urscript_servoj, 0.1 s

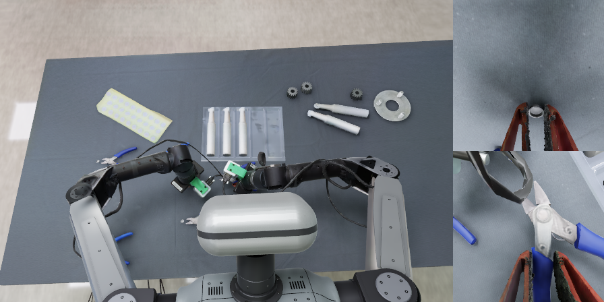R joints 14 155 -59 -48 -68 40, 380 1 69, 27 44 -86, 85 -52 0, 16. L joints -17 149 -77 25 82 61, 409 168 15, 0 0 -100, -69 72 -1, 10. Camera 28 43 1165, 39 -1 -92, -7 -100 -2
servoj([0.2468, 2.7041, -1.0365, -0.8343, -1.1876, 0.6948]) # right
rq_move(206) # right
servoj([-0.2931, 2.6001, -1.3368, 0.4384, 1.4309, 1.0643]) # left
rq_move(223) # left

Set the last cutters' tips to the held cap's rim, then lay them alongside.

servoj([0.2428, 2.7033, -1.0439, -0.8351, -1.1888, 0.6899]) # right
rq_move(255) # right
rq_move(255) # left
